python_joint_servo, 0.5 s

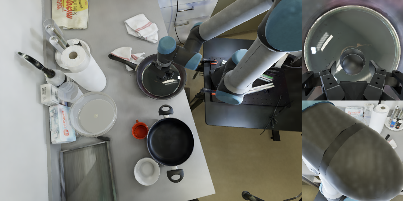R joints -219 -82 143 -151 -90 -81, 355 -117 71, 0 0 -100, 67 -74 0, 66. Camera 523 262 919, -7 -27 -96, -97 24 1
arm.servo_j([-3.827, -1.431, 2.497, -2.636, -1.569, -1.416])
arm.gripper.move(0.066)

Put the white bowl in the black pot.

arm.servo_j([-3.827, -1.527, 2.471, -2.514, -1.569, -1.416])
